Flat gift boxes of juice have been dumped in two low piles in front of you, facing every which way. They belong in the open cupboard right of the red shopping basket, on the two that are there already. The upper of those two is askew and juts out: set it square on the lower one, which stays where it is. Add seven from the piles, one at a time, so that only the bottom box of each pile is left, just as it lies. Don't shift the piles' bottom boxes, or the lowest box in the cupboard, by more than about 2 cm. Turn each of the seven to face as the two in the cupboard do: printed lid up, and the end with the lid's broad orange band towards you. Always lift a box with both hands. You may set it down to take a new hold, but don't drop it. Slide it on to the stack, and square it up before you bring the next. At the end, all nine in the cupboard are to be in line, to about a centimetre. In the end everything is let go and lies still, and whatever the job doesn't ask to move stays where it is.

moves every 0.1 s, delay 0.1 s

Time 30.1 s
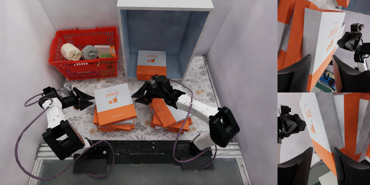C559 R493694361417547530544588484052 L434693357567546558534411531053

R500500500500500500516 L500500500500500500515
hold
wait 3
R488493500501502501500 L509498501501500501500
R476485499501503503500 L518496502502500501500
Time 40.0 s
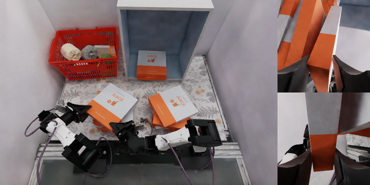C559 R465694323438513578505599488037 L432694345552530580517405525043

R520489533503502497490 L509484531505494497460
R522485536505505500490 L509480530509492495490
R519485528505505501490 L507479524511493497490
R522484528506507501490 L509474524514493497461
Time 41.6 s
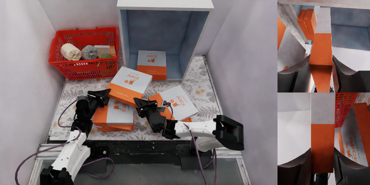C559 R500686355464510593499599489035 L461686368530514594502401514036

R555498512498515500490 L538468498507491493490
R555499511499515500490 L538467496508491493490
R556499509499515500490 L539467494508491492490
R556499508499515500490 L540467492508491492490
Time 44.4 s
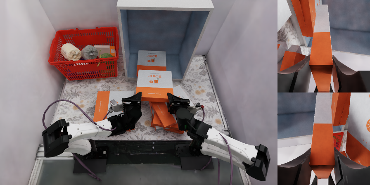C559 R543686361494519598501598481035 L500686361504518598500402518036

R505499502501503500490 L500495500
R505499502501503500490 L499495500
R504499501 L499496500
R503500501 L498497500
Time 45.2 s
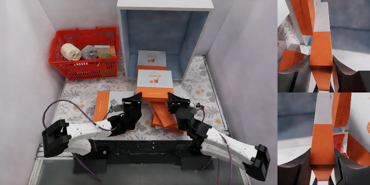C559 R543686362496518598500598482035 L501685361506518598501402518036

L497498502
L497498502
L497499502
L496498502
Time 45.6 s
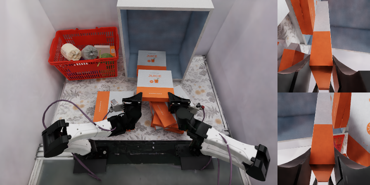C559 R544686362497518598500598482035 L501685361507518598501402518036

R498495513501499501490 L497497514
R496489527502499503490 L498496526
R494483540503498505490 L500495537501498498490
R494481535504498505490 L501496534
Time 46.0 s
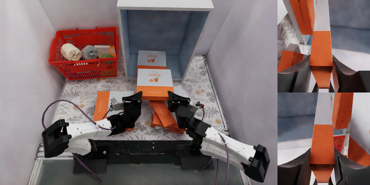C559 R544686366497518598500598482035 L501685363507518598501402518036

R494479537505497505490 L502495536502498498490
R494480538505495504490 L502493537503498498490
R493480546505494504490 L502494544503498498490
R492482549504494503490 L501496548502498498490
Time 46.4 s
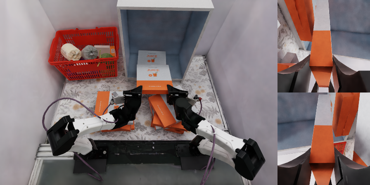C559 R544688377499519598499598481035 L501686374506519598501402519036

R492483549504494503490 L501496549502498498490
R491483546505494503490 L500496547502499498490
R492484546505494503490 L500497548503499498490
R492485547505493503490 L500498549503500498490
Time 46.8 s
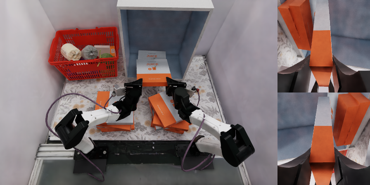C559 R544690393499520598499598480035 L501688388504521598502402521036

R492485545505493503490 L500497547503500498490
R492486544505493503490 L500497546503500498490
R491486539505493502490 L499497541503500498490
R492486535505493502490 L499497538503500498490
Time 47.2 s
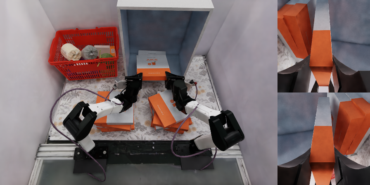C559 R544693406499521598498598479035 L501690401504522598502402522036

R492484527505493502490 L499496529503500497490
R493488520504493501490 L499498523503499497490
R493490515503493501490 L499499519502498497490
R493492513502493501490 L499500518502498498490
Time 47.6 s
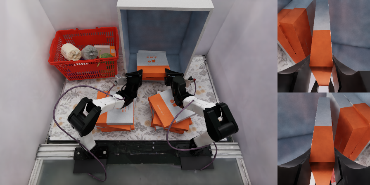C559 R545695411500522598498598478035 L502692406504523597502403523036

R492493512502493501490 L498500518502498498490
R491493511501493500490 L497500517502498498490
R491495510501492500490 L496501516501497498490
R491498510500492500490 L495503517501497498490
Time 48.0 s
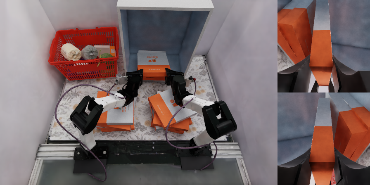C559 R546695413501522597498597478035 L503693408505523597502403523036

R490500509499492500490 L495504516501497498490
R489500508499492500490 L494504515501497498490
R489499506499492500490 L494503513500497498490
R489499505499491501490 L494503512500497498490
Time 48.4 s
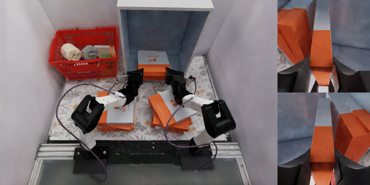C559 R546696414501522598498598478035 L503693409505523597502403523036

R489499505499491501490 L493503512500497498490
R488499505499491501490 L493503512500497498490
R488499504499491501490 L493503511500497498490
R488499503499492501490 L493503510500497498490
R488499500499492501490 L493502507500497499490
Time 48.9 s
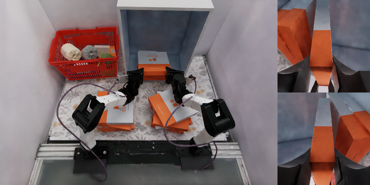C559 R546696416501522598499598478035 L504693411505523597501403523036

R487499498499492501490 L493501505
R488499497499492502490 L493501504
R488500496499493502490 L493501504
R488500496499494502490 L493501503
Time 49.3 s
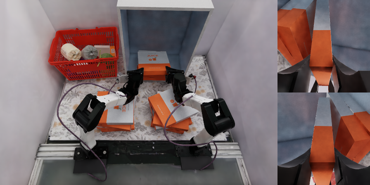C559 R546696416499522597500598478035 L503694411505523597500403523036

R489500496499495501490 L494500503
R490500496499496501490 L494501503
R492500497500497501490 L495500502
R492500497500497501490 L496500502
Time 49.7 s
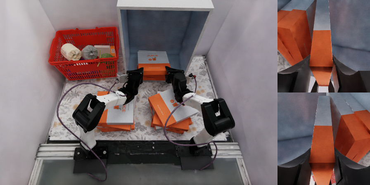C559 R546695416498522597500597477035 L503694412505523597500403523036

R494500497 L496500501
R496500498 L497500501
R497500498 L498500501
R497500498 L498500500
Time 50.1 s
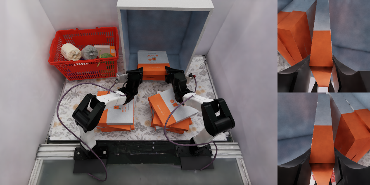C559 R545696416496523597500597477035 L502694412504523597500403523036

R498500498
R499500498
hold
hold
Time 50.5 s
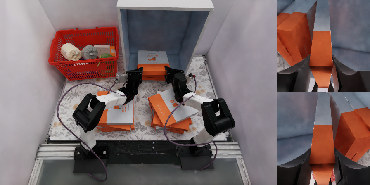C559 R545696416495523597500597477035 L502694412503523597500403523036

hold
hold
hold
L502499499
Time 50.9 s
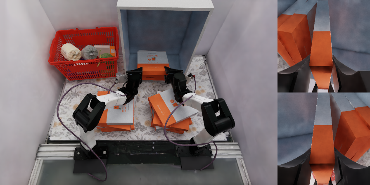C559 R544696416495523597500597477035 L501694412502523597500403523036

L502499499
L502499499
R502500500500501500540 L503499499501502500540
R502500500500501500540 L503499499501502499540
